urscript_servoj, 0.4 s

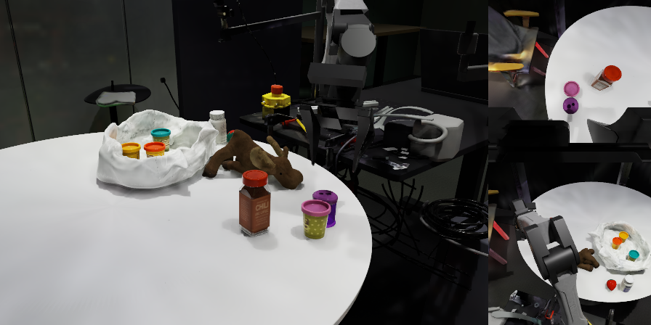R joints 48 114 85 -23 12 14, 341 349 108, 55 32 -77, 50 -87 0, 73. Camera 918 874 414, -54 -76 -37, -82 58 0
servoj([0.8441, 1.9959, 1.4915, -0.4057, 0.2026, 0.2527])
rq_move(4)

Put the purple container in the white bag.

servoj([0.8373, 2.0568, 1.5208, -0.3748, 0.1990, 0.2471])
rq_move(0)
